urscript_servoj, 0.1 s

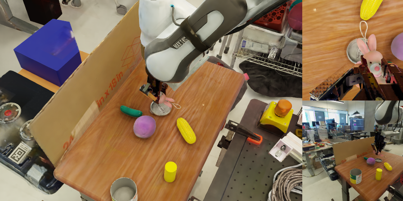R joints -6 28 -1 -120 -2 148 3, 571 -66 76, -2 -1 -100, 14 99 -2, 25. Camera 283 453 797, 32 -53 -78, -85 -52 0
servoj([-0.0980, 0.4901, -0.0140, -2.1029, -0.0275, 2.5761, 0.0586])
rq_move(182)

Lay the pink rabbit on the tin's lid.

servoj([-0.1430, 0.5596, 0.0150, -2.0794, -0.0407, 2.6473, -0.0703])
rq_move(255)
